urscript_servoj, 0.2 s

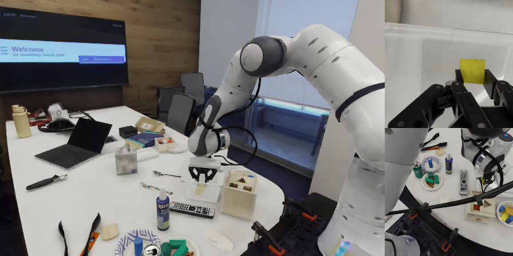R joints 0 51 -4 -109 7 160 36, 598 -47 71, 0 0 -100, 72 70 1, 32. Camera -31 578 669, 71 -62 -33, -65 -76 3
servoj([-0.0027, 0.8866, -0.0702, -1.9062, 0.1216, 2.7987, 0.6214])
rq_move(162)

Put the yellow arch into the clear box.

servoj([-0.0028, 0.8867, -0.0702, -1.9062, 0.1222, 2.7987, 0.6205])
rq_move(109)
